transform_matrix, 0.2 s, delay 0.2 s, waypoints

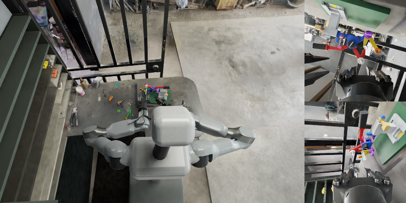R 455 -1 187, 69 67 -27, -19 -20 -96, 32. L 534 79 186, 99 -9 -6, 7 96 -29, 33. Camera -184 39 1283, 49 -1 -87, -2 -100 0
right matrix: 0.702 -0.191 0.686 0.455 -0.712 -0.196 0.674 -0.001 0.006 -0.962 -0.273 0.187; gripper: 0.032
left matrix: -0.080 0.072 0.994 0.534 -0.280 0.956 -0.091 0.079 -0.957 -0.286 -0.056 0.186; gripper: 0.033

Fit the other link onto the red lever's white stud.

right matrix: 0.704 -0.195 0.682 0.455 -0.710 -0.202 0.675 0.005 0.006 -0.960 -0.281 0.201
left matrix: -0.075 0.074 0.994 0.532 -0.285 0.954 -0.092 0.078 -0.956 -0.290 -0.051 0.191; gripper: 0.034
